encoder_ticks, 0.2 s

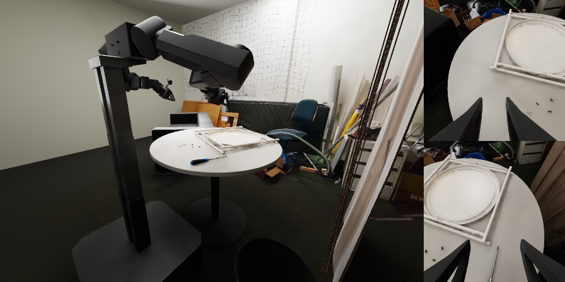R joints -33 66 71 -143 -70 -77 18, 335 -292 325, 79 -4 -61, -6 -100 -2, 60. L joints 46 -56 -84 140 58 77 -33, 364 215 325, 77 -10 -63, -12 -99 1, 28. Camera -384 -854 409, 71 63 -31, 67 -75 0
1678,2802,2852,418,1255,1177,2250,60,2574,1412,1092,3644,2707,2919,1677,28

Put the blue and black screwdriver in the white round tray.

1807,2731,2860,424,1250,1096,2183,62,2527,1553,1001,3593,2657,3048,1670,30
